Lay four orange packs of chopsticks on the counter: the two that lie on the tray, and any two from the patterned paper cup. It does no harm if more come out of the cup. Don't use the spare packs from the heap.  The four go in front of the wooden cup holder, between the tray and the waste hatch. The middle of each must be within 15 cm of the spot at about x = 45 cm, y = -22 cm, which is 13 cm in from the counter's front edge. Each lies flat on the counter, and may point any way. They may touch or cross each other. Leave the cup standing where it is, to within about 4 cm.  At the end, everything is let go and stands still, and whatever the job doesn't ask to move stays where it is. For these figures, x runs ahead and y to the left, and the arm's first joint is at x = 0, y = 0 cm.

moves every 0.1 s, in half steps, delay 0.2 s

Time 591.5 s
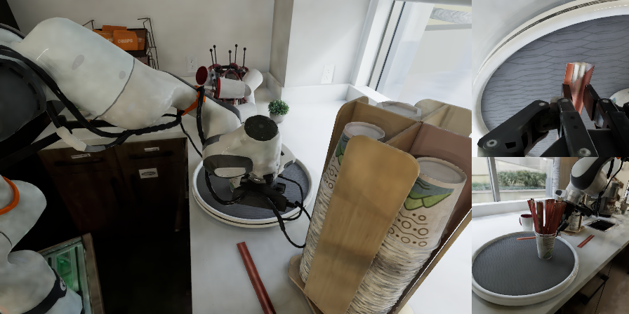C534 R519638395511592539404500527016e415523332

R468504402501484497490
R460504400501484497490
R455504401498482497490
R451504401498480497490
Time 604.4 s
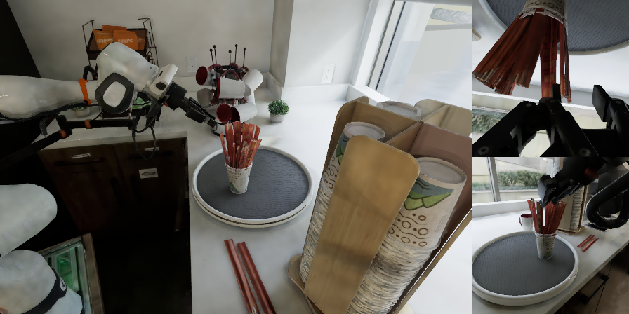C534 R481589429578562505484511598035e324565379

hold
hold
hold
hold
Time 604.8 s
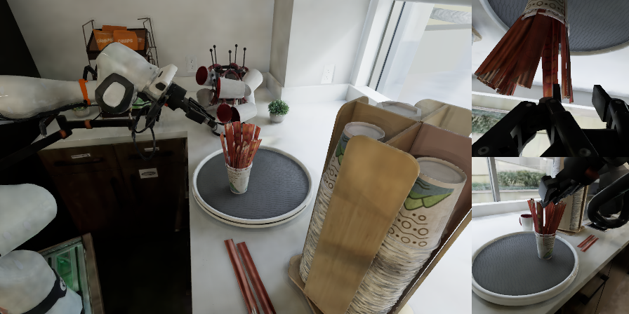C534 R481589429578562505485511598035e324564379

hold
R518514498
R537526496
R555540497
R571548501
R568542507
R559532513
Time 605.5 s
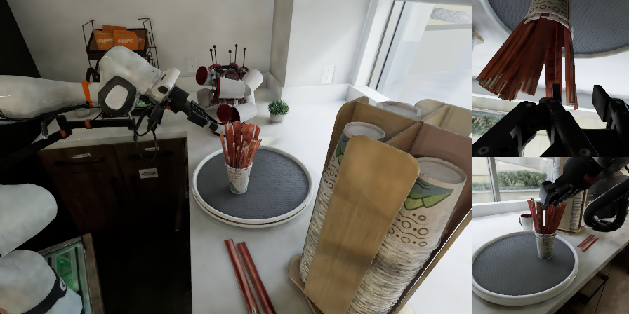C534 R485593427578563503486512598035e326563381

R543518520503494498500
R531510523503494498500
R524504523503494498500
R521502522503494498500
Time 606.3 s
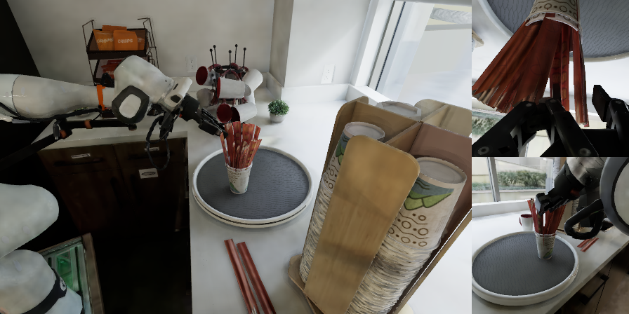C534 R490597426578563503487512598035e332561384

R517502513502496499468
R512500509502498499478
R506498506502498499487
R500498504500498500493
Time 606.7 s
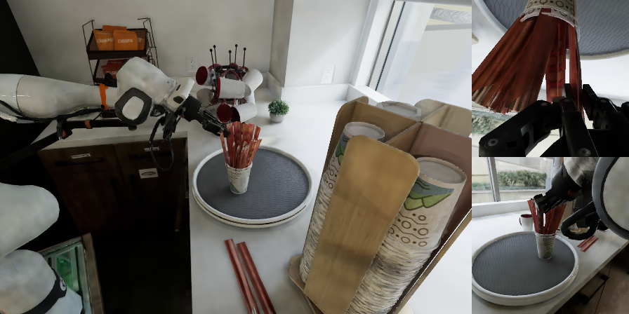C534 R493598428578562505485511598007e333561385

R495488503500500500493
R494478501500500500493
R493462500
R492448498
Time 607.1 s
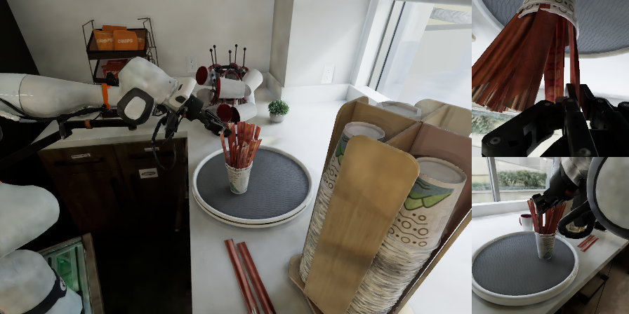C534 R493597429578562506484511598007e334561386

R488438496
R485436495
R482432494
R479432492495502503493
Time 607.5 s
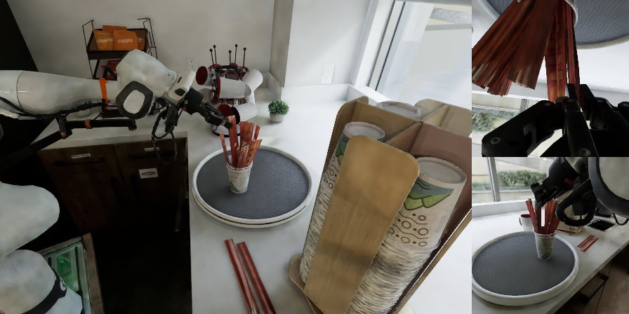C534 R494589430579561508484509598007e334560385

R476428491495502503493
R475426490495504503493
R473420491495504503493
R473414491495504503493e492478479
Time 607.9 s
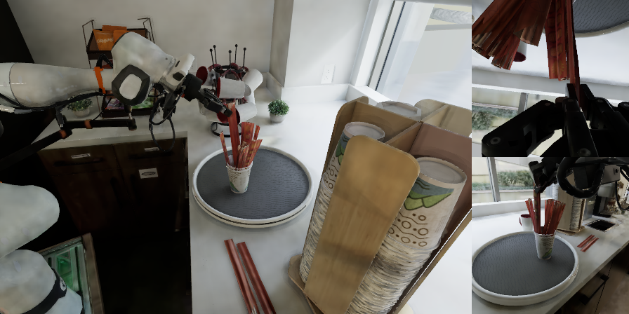C534 R494578431579561508483509598007e334558384

R473404491495504503493e496474479
R471396492498506504493
R471384494499506506493
R471374494500506507493
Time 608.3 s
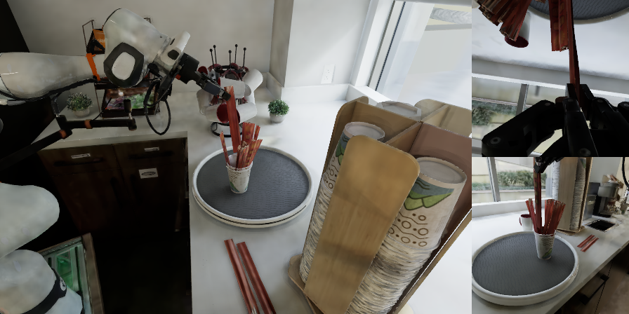C534 R492564431580560508482512598007e335556383

R474362495500508507493
R475354494500508507493
R483396492499510506493e526458484
R489440490499510506493e518470487
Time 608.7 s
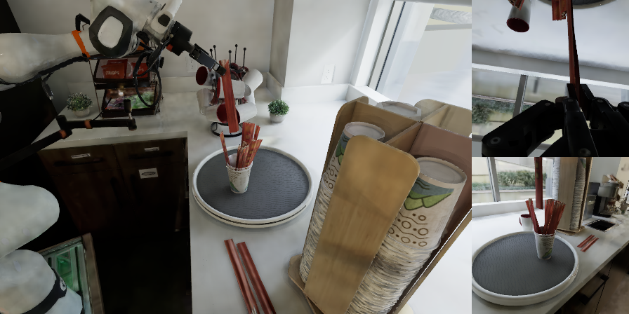C534 R489544432579560509480511597007e337551381

R493482488499510506493
R492500486499510506493
R489504486498512504493
R487504487498512504493
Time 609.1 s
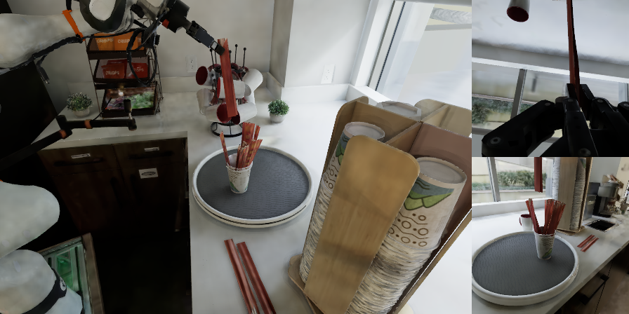C534 R489536432579561510480510597007e339547379

R489502490498510501493
R490500492498506501493
R494500494
R494500494
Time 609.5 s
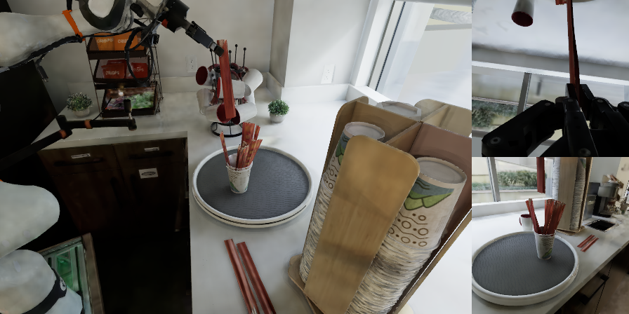C534 R488537431578562506483511598007e340547379

R495498496
R496498498
R496498498
hold
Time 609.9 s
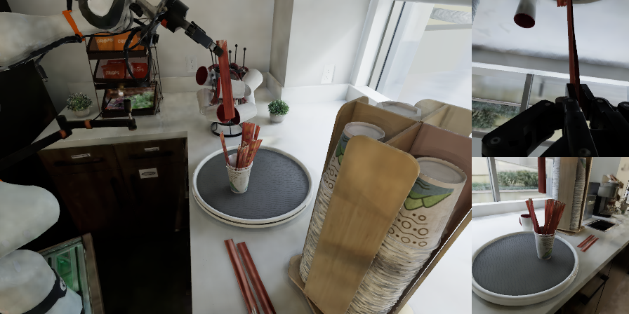C534 R488537431578562506484511598007e339547379

hold
hold
hold
hold
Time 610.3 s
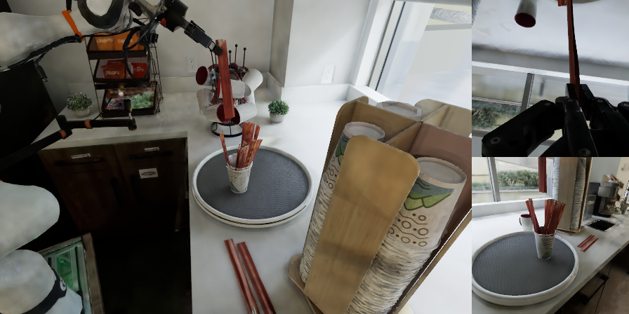C534 R488536431578562505484511598007e339547379

R494492471491494505493
R487480445484486512493
R489480448484486512493
R488490439482478516493
R489504432477474519493
R493510439477474519493
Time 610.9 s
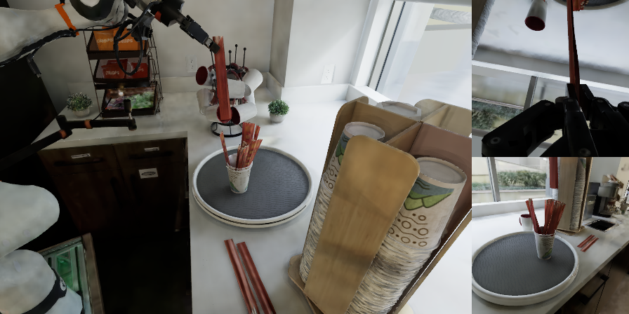C534 R485533423576565503481518597007e338545377

R492524434475472520493
R491534433474470523493
R494536440477472519493
R493546439475472520493
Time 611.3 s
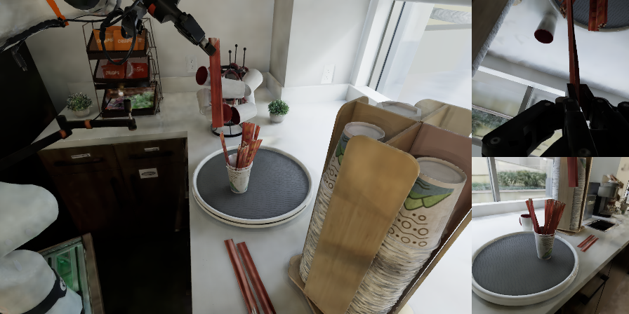C534 R483534411569572501470528591007e338541371

R492556437475472520493
R493556443477474519493
R493562443475472520493e498472454
R495568442474472518493e498472454
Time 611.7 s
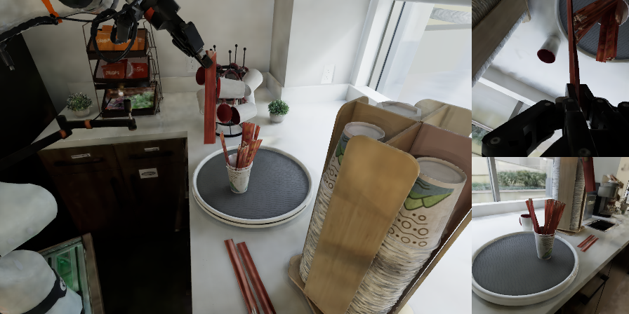C534 R482540401562578498458535584007e337537366

R495568447476472517493
R496574448475472520493
R496578448475470520493
R498576452475472520493
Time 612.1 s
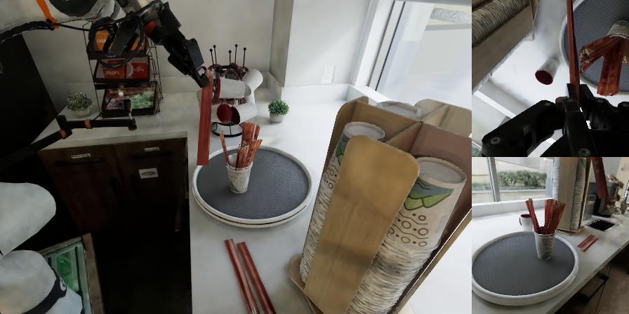C534 R480549391556583494447541575007e336535362

R499580453475472520493
R499584453474472518493
R499582456476472517493
R498584459476472517493
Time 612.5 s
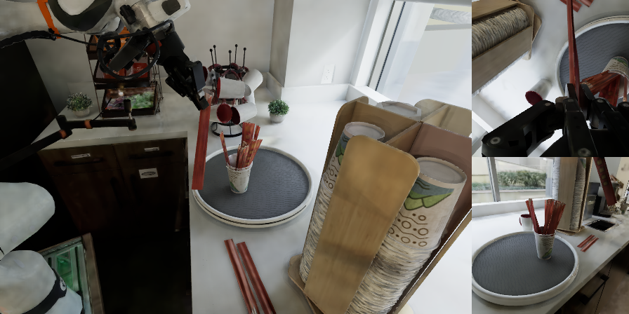C534 R479559383548587488436544563007e336534360

R501586460476470517493
R504582465476472517493e513478475
R508586467474470516493e518476475
R513590471474470516493
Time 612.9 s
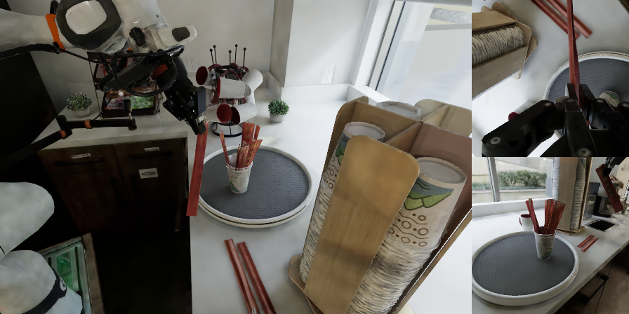C534 R478571374540590481426544550007e337532358

R513588475476470515493
R514590477476470515493
R514592477474470516493
R513586480476472515493
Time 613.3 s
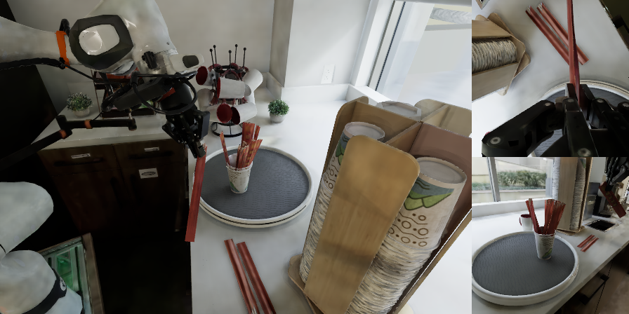C534 R477583368534590474417542537007e339530356

R515590482474470516493
R516594481476470517493
R517586482477472516493
R519590481476472517493
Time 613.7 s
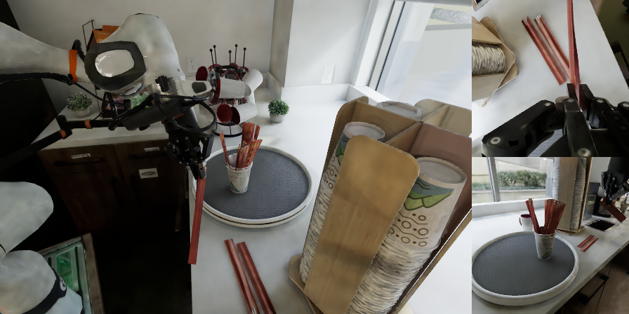C534 R477595364530589466410538522007e342528356

R522592479476470517493e558474502
R523586484476472515493e558476502
R522592486477472516493
R521598489477472519493
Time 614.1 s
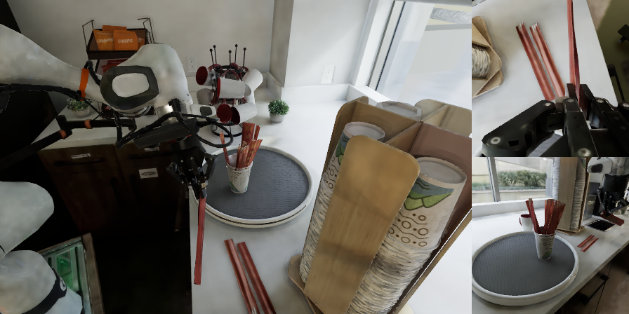C534 R477607359526586457406532507007e348526356

R520590495480474517493
R521594496478472518493
R522598498478472518493
R522592501480474517493
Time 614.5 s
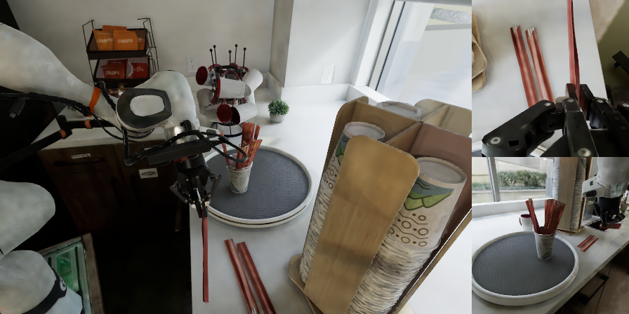C534 R478619356523582448403524494007e356523357

R519598505483476518493
R519602507483476518493e613484496
R519602512484478517493e617488496
R517576520494484513493
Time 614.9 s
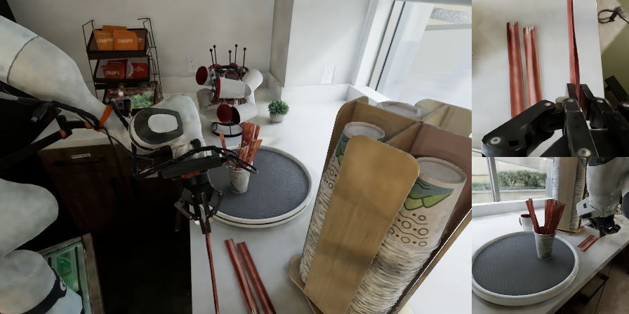C534 R480632353523575438403512479007e367522360

R518566526501488509493
R520556528504490507493
R518554529503490505493
R514550527502492503493
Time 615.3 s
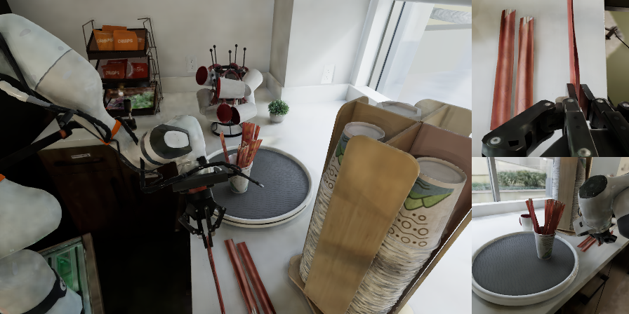C534 R480642352522572434404504473007e378522361

R513542525502492503493
R515534524503492501493
R515528521502492499493
R517526520502492499493
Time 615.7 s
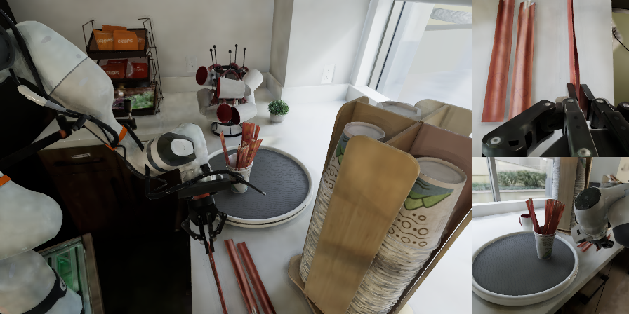C534 R480648352520572434404500471007e382523364

R516526518500492500493
R516526518500492500493
R516522518502494499493
R514516519502494499527
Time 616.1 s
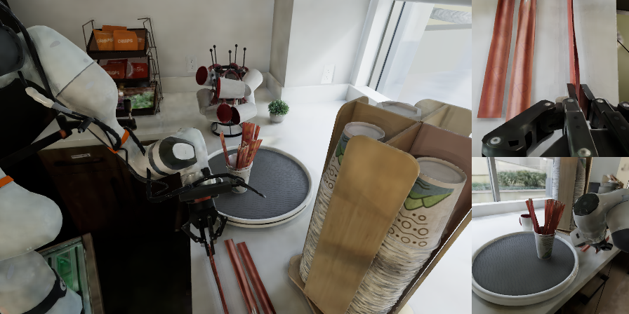C534 R481651352521571433405499469007e383525366

R514512519504496500527
R514510522504496500526
R512510523504496500517
R511510521504496500507
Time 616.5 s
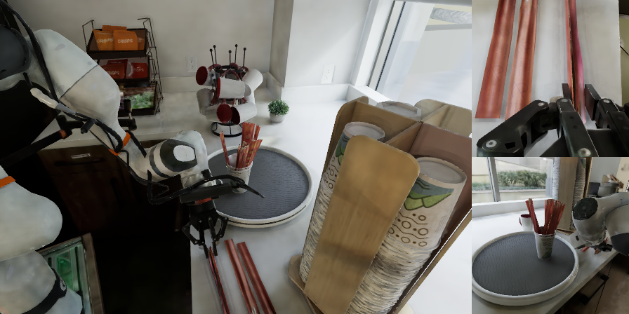C534 R481652352522570432405499469026e384526368

R509508518
R505506511
R501504506
hold
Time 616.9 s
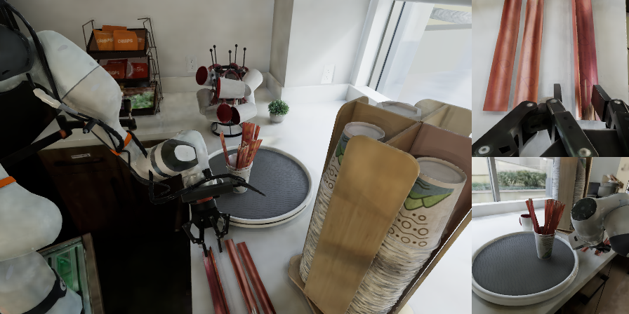C534 R482653354523571434406500467034e384526369

hold
hold
hold
hold
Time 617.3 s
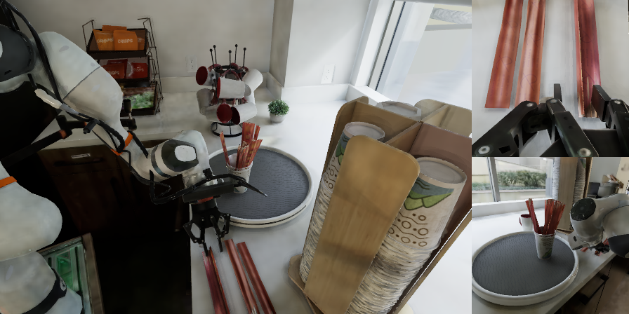C534 R483653355523571434406500467034e384527370

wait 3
R510498505503492501500
R523496511503484501500
R534496514500478500500
R541494513499476498500
R539492506497478499500
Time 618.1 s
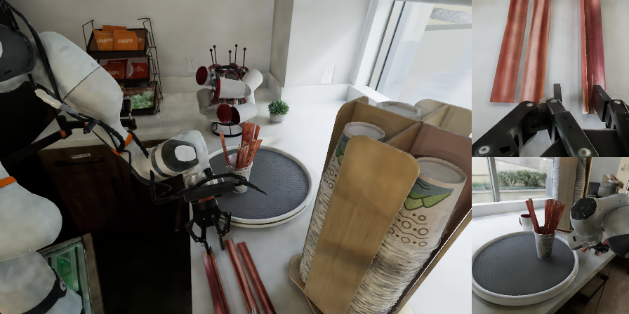C534 R484654357526573436407500462034e384527370

R534492505496480498500
R527494502496484498500
R519494500496488498500
R507470496496490498506
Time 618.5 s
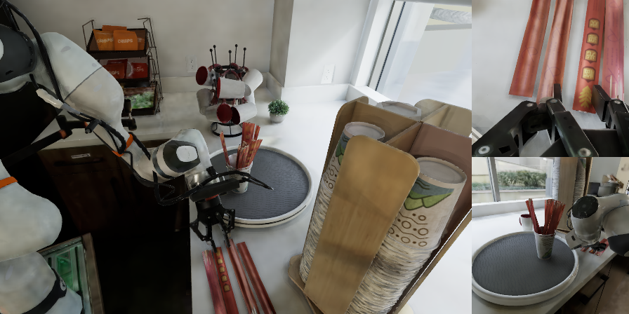C534 R489653359531573439411500455034e384527370

R495448491496492498506
R479414489496494498515
R458398488498496501510
R441394487500498504517
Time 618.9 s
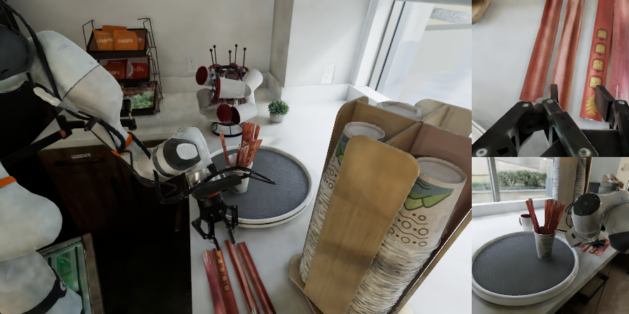C534 R491646358535571439412502452042e381525367

R432400485501498509510
R444438485500498507508
R457472487499500506500
R469494484
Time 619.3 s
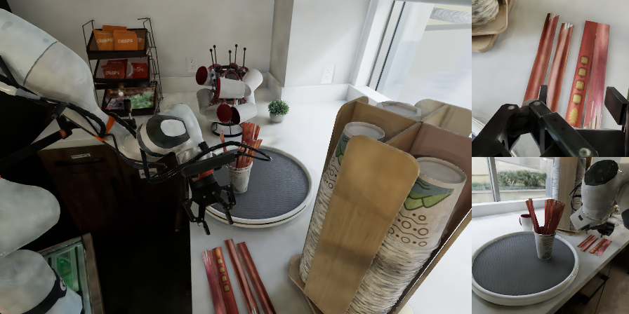C534 R486629358535572441413502451060e371520357

R474504481496502505500
R479508480496502505500
R480508482
R483506487
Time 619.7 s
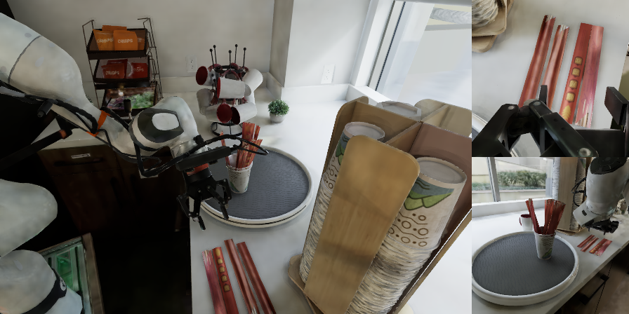C534 R484628357535572441413502450060e367520355

R489504493
R493500497
hold
hold
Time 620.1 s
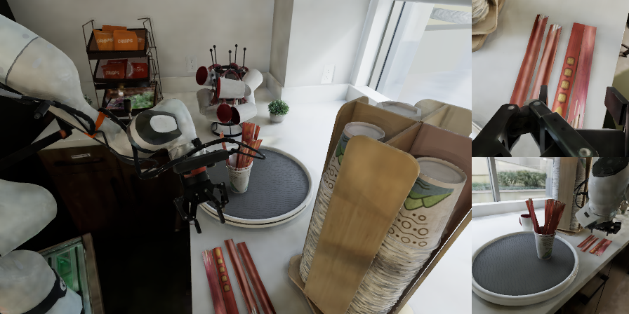C534 R482629356534572439413500451060e367520355

hold
hold
hold
hold
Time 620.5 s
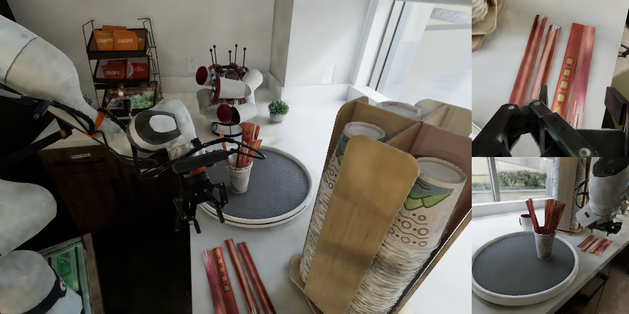C534 R482628356534572439413500451060e366520355

hold
hold
hold
hold
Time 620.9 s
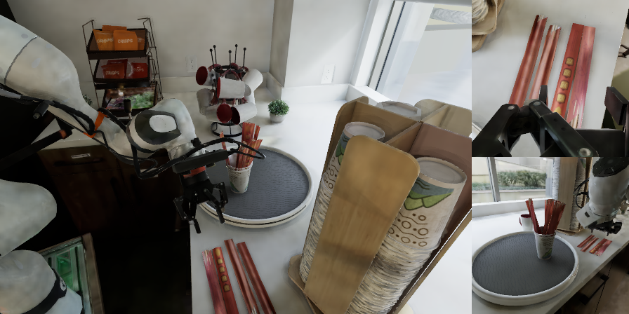C534 R482628356534572439413500451060e366520355

hold
hold
hold
hold
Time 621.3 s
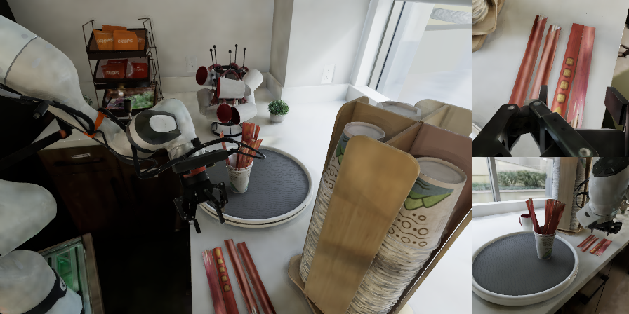C534 R482628356534572439413500451060e366520355

hold
hold
hold
hold
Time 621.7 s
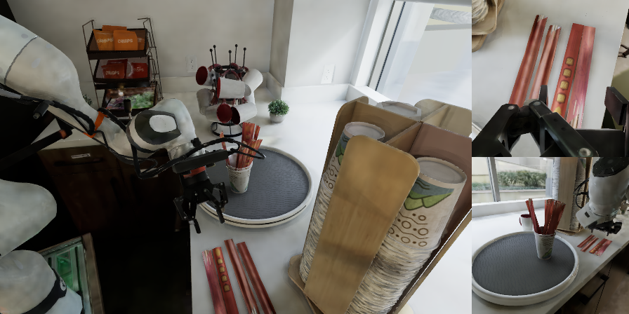C534 R482628356534572439413500451060e366520355

done
